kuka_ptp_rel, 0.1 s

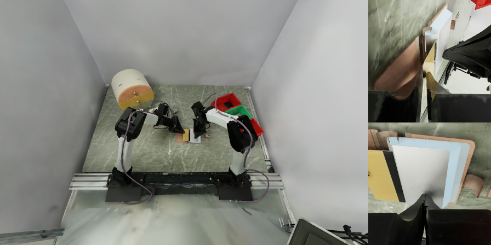R joints 30 109 71 -44 -7 32, 275 -98 33, 7 19 -98, -4 -98 -19, 0. L joints -26 126 67 3 56 -40, 312 -16 26, -5 -90 -44, -2 -44 90, 2. Camera -188 9 956, 52 -3 -85, -1 -100 3

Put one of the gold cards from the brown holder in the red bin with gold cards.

L: PTP_REL {A1 0.05, A2 0.02, A3 -0.10, A4 0.23, A5 0.12, A6 -0.06}
L: GRIP(0.0)
